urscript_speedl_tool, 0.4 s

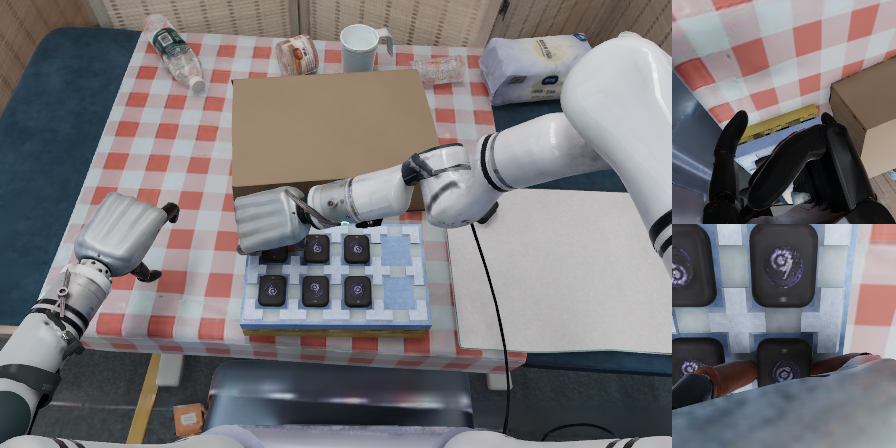R -82 651 333, 0 100 0, -100 0 0, 39, tips -5 90 127, -14 123 156, -17 76 90, -33 82 79, -47 83 64. L -244 616 314, 45 88 16, 20 -27 94, 74, tips 30 82 134, 44 144 144, 33 86 79, 49 84 69, 60 88 52. Camera 723, 2 87 50, 100 -2 0

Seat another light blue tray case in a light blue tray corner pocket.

speedl(in_tool([0.000, -0.002, -0.001, 0.00, 0.01, 0.01]), a=5) # right
rq_move(120) # right
set_thumb([-0.001, -0.005, 0.007]) # right
set_index([0.001, 0.007, 0.001]) # right
set_middle([0.000, 0.000, 0.000]) # right
set_ring([0.000, 0.000, 0.000]) # right
set_little([0.000, 0.000, 0.000]) # right
speedl(in_tool([0.000, 0.000, 0.000, 0.00, 0.00, 0.00]), a=5) # left
rq_move(63) # left
set_thumb([0.000, 0.000, 0.000]) # left
set_index([0.000, 0.000, 0.000]) # left
set_middle([0.000, 0.000, 0.000]) # left
set_ring([0.000, 0.000, 0.000]) # left
set_little([0.000, 0.000, 0.000]) # left
